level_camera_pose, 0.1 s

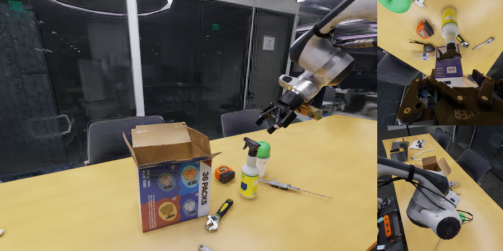R 278 232 660, -67 74 -5, 10 2 -100, 88. Camera 529, 0 31 95, 100 1 0
R570558415433574495510502400088

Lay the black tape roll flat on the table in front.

R562555415440580496509501400088
